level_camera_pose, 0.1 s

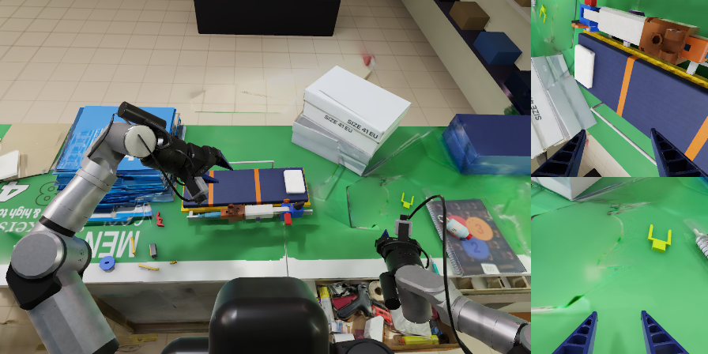R 443 876 436, 22 48 85, 97 -17 -15, 40. L -89 688 507, 66 73 18, -69 68 -24, 58. Camera 922, 3 81 59, 100 -4 0
R611719359522548585597483485040 L478672377566573518431568476058

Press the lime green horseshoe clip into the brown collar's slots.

R620718369526555579596491474039 L478672377566573518431568476057
